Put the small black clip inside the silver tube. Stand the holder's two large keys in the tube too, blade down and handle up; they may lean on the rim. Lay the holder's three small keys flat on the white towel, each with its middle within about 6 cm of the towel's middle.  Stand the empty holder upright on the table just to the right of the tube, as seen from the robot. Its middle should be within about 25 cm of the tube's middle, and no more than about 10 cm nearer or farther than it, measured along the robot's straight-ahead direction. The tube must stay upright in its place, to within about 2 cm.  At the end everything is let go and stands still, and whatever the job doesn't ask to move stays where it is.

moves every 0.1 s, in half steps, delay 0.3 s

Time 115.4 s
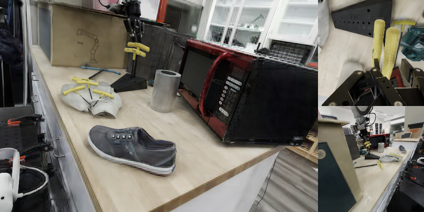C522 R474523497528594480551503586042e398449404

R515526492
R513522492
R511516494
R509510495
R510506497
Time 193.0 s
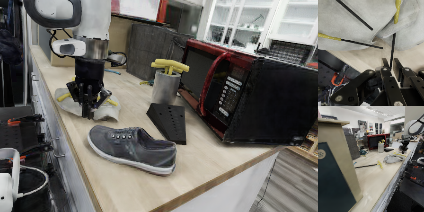C522 R457572376500600500596500472015e369432351

R504496501
hold
hold
hold
hold
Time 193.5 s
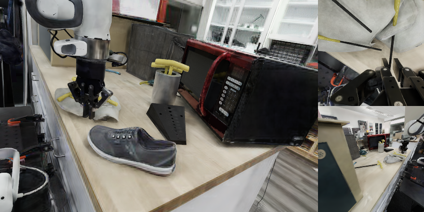C522 R458571377500600500596500472015e370432351

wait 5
R496500501500500500485
R498500500500500500485
R498500500500500500487
hold
hold
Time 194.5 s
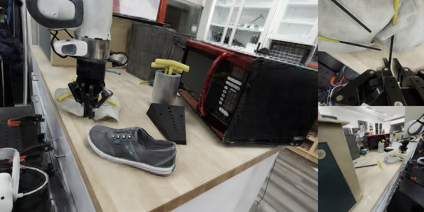C522 R458571377500600500596500472004e370432351

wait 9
R498486500
R498472500
R501458504500496500497
R503448506500494500497
R508450515498480502497
R511456521497466507497
R514468528495456509497
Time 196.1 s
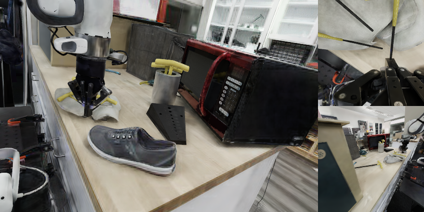C522 R457569377499600500596501473003e368432350

R519478530496452511497
R521492531494452511497
R522502529494454511497
R521508521493464509497
R520514515495472509497
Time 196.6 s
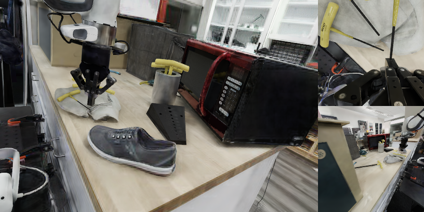C522 R458562382495600497600505494003e367432349

R520518509495478507497
R517518508497480507497
R515520504497486505497
R514520502498492502497
R514520500
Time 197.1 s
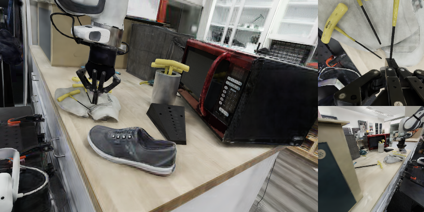C522 R459564386491599492598510514003e373432352

R516516500
R516512502
R519508503
R519506503
R519506503
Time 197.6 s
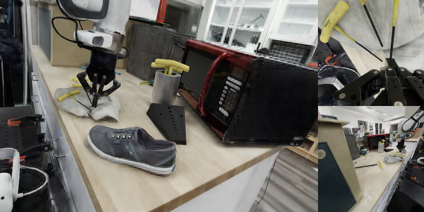C522 R458566386489599491598512516003e376432354

R519506503
R516506502
R512504500
R506502499
hold
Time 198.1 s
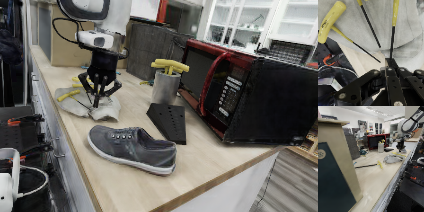C522 R460567386490599491598511517003e376432355

hold
hold
hold
hold
hold
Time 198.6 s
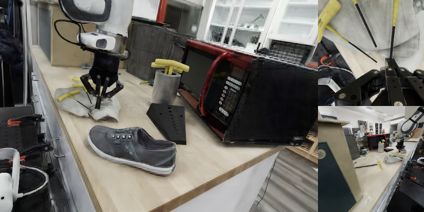C522 R461567386490599491598511518003e378432356

R498498500500500500514
R498498500500500500510
R498498500500500500510
hold
hold
hold
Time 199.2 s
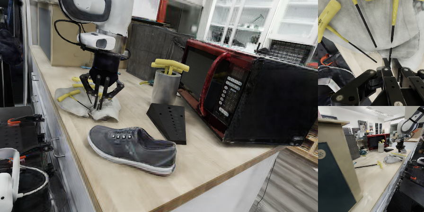C522 R461567386490599491598511518013e378432356

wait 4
R493466497500500500486
R489434496500500502486
R474434490503516504488
R461446483505532503500
R444472478505546505500
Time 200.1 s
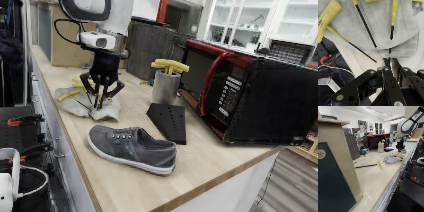C522 R461566386490599492598511518007e376432355

R431494472505554507500
R425508469505556507500
R425512469505558507500
R431522472503552506500
R440530477503546506500
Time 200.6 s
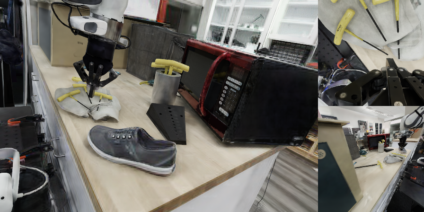C522 R455558385486599498599514499000e367432348

R455542484501532504500
R472548490500522500500
R487548494500514498500
R495538493498512498500
R501536492498510498500
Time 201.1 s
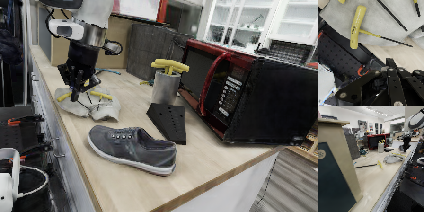C522 R444563381482598504595519476000e361433344

R505534493498508498500
R505534493498508498500
R503534493496506501500
R503534493496506501500
R503534495496506501500
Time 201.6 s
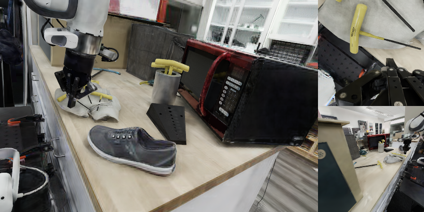C522 R443568381483598506595518473000e362433345

R504530497
R504524497
R502518498
R502514498
R502512500
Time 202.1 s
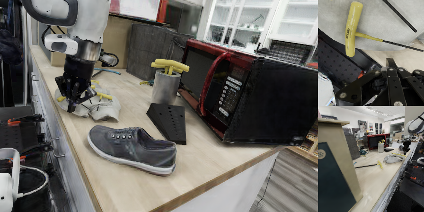C522 R443572381483598505594518472000e366432347

R502510498
R502508498
R500504498
R500502500
hold
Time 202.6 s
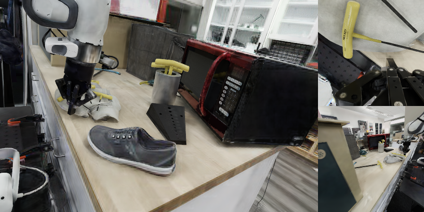C522 R443573381483598505594518471000e368432348

hold
hold
R498498512
R497498523
R495498533
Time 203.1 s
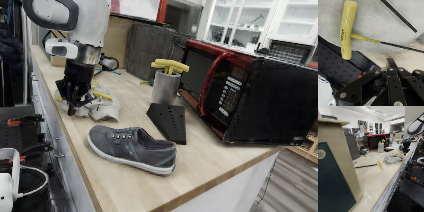C522 R443574381483598504594518470000e368432349

R493498537
R494500539
R494500539
R493500537
R495500535
R498500531
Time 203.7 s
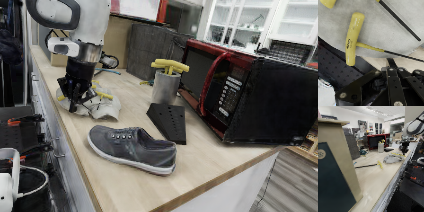C522 R442573386483598504594518470000e369432350

R501500520
R501500520
R503500520
R502498524
R502498524
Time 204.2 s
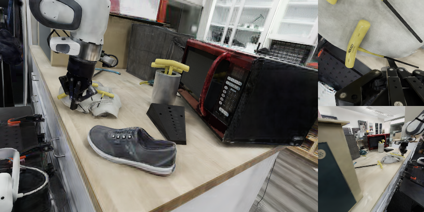C522 R440574391483598504594518470000e369432351

R503498520
R506498513
R507496509
R507496509
R507496509
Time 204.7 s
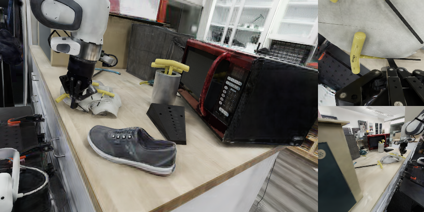C522 R440574394483598504594518470000e370432351

R507496509
R507496507
R505498505
hold
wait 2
R496498499
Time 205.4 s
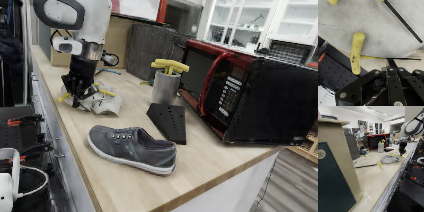C522 R441574395483598505594517470000e371432352

R496498499
R496498499
R496498499
R496498499
R496498499
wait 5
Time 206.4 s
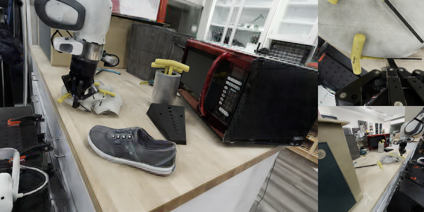C522 R441574395483598504594518470000e371432352

R499498494
R499496490
R496496484
R495496481
R495498477
R494498473
R494484471
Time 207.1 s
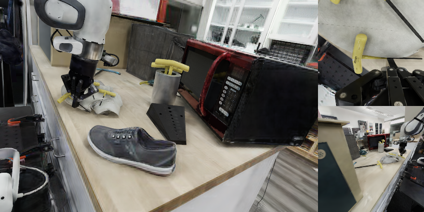C522 R440573395482598504594518470000e370432352

R494468471
R498442472
R504422475
R511432478501484494516
R515448482501470492516
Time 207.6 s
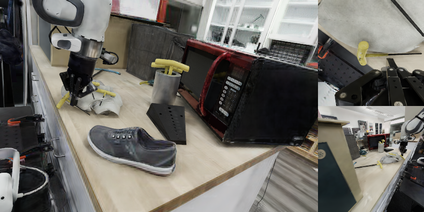C522 R439571393481598505593520469000e367432349

R514472484501456490514
R514488486501448492500
R512494488501442492500
R513496492503440492500
R517496493503440493500
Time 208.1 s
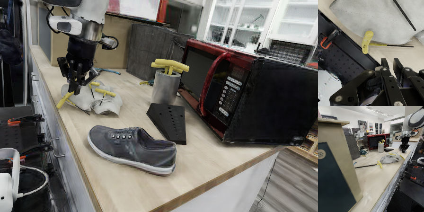C522 R440560392483599504597517481016e359434343

R519496493503440493500
R521496493503440492500
R521496493503440492500
R523498495503440492500
R524498497505438491500
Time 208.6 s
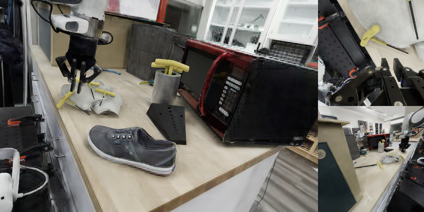C522 R442559392486599501598513514016e359434341

R526498496505438491500
R526498498505438491500
R528498498504440489500
R528498500506440489500
R528500500506440489500
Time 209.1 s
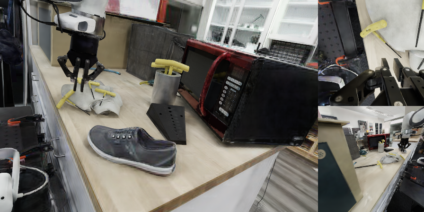C522 R443558392489599498588510546016e359435339

R528500500506438489500
R526500500504438489500
R526500500504438489500
R526500500504438489500
R526500500506440489500
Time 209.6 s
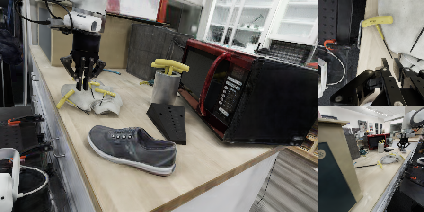C522 R446557393493600498568506573016e360436337

R522502501505454491500
R518502499503470493500e502500498
R514504498503482493500
R514506498501488496500
R514506498501490496500
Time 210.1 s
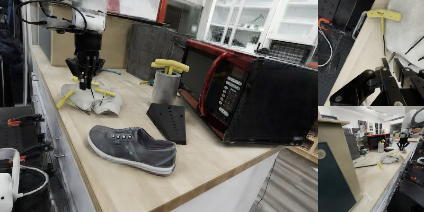C522 R448556393497600499543502590016e361436334

R512506498501492496500
R512506496501494496500
R507508495
R505508491
R501508492
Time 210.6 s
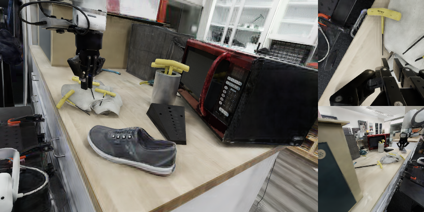C522 R449555394498600500538501592016e361436334

R501506494
R501504496
hold
hold
hold
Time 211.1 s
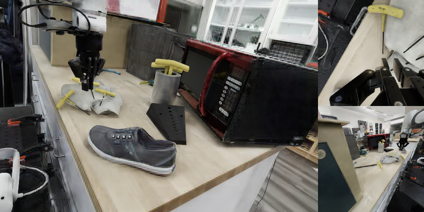C522 R450556393499600500537500593016e361436334

hold
R492498501502484502509
R486498502505468503509
R479496505508456503508
R473494508511450504500
R468492513513448504500
R464490513513446506500
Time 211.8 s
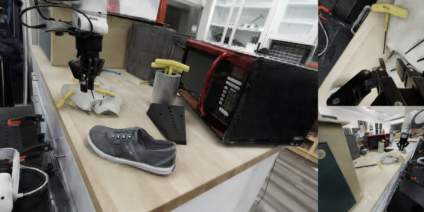C522 R450557392499600500529500596026e361436334

R462490514511446506500
R459490512511446506500
R459490510511446506500
R459492510511446508500
R461492510511446508500
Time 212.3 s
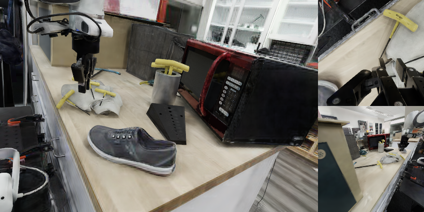C522 R447557393496600505497495600026e361438329

R461492510511446508500
R463494509509446509500
R463494509509444509500
R463494509509444507500
R465494509511444506500
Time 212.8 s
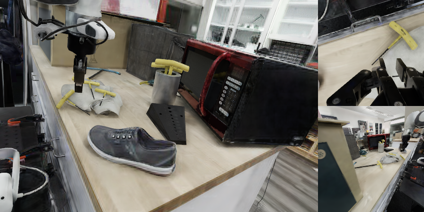C522 R443558393491599509464488593026e361441323

R465494507511446508500
R465496507511446508500
R467498507509446509500
R467498509509446507500
R469498509509446507500
